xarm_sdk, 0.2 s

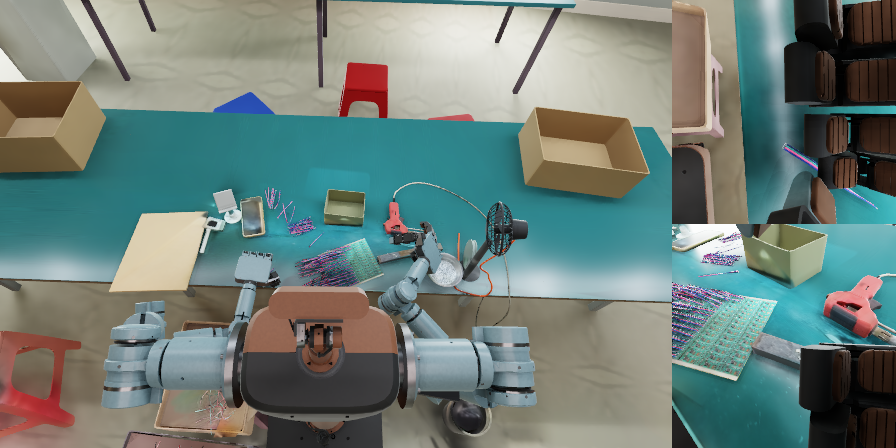R 468 -273 122, 31 75 -58, -46 65 61, 144, tips -79 -43 124, -125 -203 92, -100 -217 86, -14 -82 62, 5 -92 53. L 392 212 15, -4 4 -100, 96 30 -3, 0, tips -72 88 95, -66 99 98, -38 89 79, -12 83 62, 8 92 54. Camera -156 -18 1219, 53 -1 -85, 0 -100 2
right.set_servo_cartesian([468.5, -272.8, 122.0, 133.8, 32.9, -174.5])
right.set_gripper_position(845)
right.move_thumb(-78.9, -42.7, 123.7)
right.move_index(-124.8, -203.0, 92.4)
right.move_middle(-100.3, -216.7, 86.3)
right.move_ring(-14.1, -81.5, 61.8)
right.move_little(5.5, -91.8, 52.8)
left.set_servo_cartesian([391.9, 211.6, 14.6, -178.5, -2.9, 107.1])
left.set_gripper_position(0)
left.move_thumb(-72.0, 87.5, 94.7)
left.move_index(-65.9, 98.7, 98.0)
left.move_middle(-37.9, 89.2, 78.6)
left.move_ring(-12.0, 82.5, 62.0)
left.move_little(8.3, 92.2, 53.9)

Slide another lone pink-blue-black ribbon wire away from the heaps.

right.set_servo_cartesian([471.7, -274.4, 125.7, 133.9, 33.0, -174.5])
right.set_gripper_position(848)
right.move_thumb(-78.7, -42.7, 123.7)
right.move_index(-124.9, -203.1, 92.4)
right.move_middle(-100.5, -217.0, 85.9)
right.move_ring(-14.1, -81.5, 61.7)
right.move_little(5.5, -91.8, 52.7)
left.set_servo_cartesian([394.9, 209.5, 15.5, -179.0, -2.1, 107.3])
left.move_thumb(-71.6, 87.3, 94.7)
left.move_index(-65.8, 98.3, 97.8)
left.move_middle(-37.9, 89.2, 78.7)
left.move_ring(-12.0, 82.1, 61.1)
left.move_little(8.3, 92.1, 53.7)
